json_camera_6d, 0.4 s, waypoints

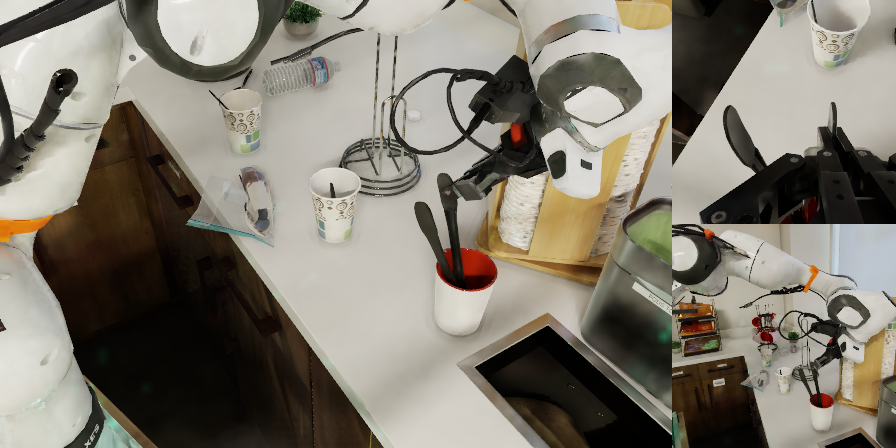R 165 -45 894, -58 38 72, 52 -51 69, 6. Camera 768, 0 -75 -66
{"arm": {"position": [0.165, -0.045, 0.894], "rotation": [-0.626, -0.774, -0.101, 0.520, -0.510, 0.686], "gripper": 0.006}}

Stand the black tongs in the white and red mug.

{"arm": {"position": [0.168, -0.047, 0.895], "rotation": [-0.628, -0.771, -0.102, 0.517, -0.512, 0.686], "gripper": 0.000}}
